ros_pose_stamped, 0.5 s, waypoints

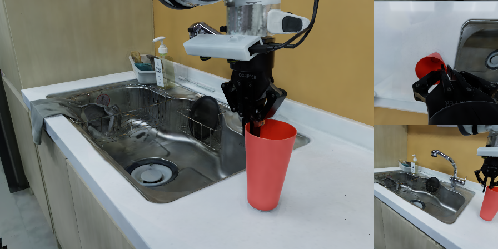R 605 -180 416, 0 -10 -100, 0 100 -10, 14. Camera 183 -538 663, 56 73 -40, 79 -61 0
pose: {position: {x: 0.6054, y: -0.1796, z: 0.4158}, orientation: {x: -0.002, y: -0.999, z: 0.049, w: 0.001}}
gripper: {position: 0.0141}

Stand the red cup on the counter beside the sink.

pose: {position: {x: 0.6037, y: -0.1730, z: 0.4776}, orientation: {x: -0.001, y: -0.999, z: 0.051, w: 0.003}}
gripper: {position: 0.0403}
